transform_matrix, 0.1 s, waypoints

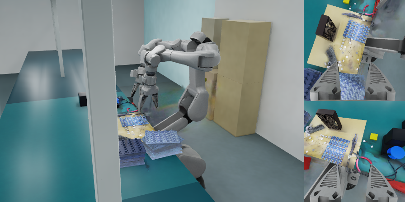R 401 -198 122, 31 16 -94, 25 -96 -8, 119. L 444 201 183, 1 -17 -99, -97 -25 3, 119. Camera 961 1687 809, -32 -88 -34, -94 34 0
right matrix: 0.917 0.250 0.311 0.401 0.209 -0.965 0.159 -0.198 0.340 -0.081 -0.937 0.122; gripper: 0.119
left matrix: 0.251 -0.968 0.010 0.444 -0.953 -0.249 -0.171 0.201 0.168 0.033 -0.985 0.183; gripper: 0.119

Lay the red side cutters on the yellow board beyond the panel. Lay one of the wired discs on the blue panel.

right matrix: 0.935 0.167 0.313 0.417 0.151 -0.986 0.075 -0.201 0.321 -0.023 -0.947 0.136
left matrix: 0.168 -0.986 0.011 0.449 -0.978 -0.168 -0.121 0.197 0.121 0.010 -0.993 0.185
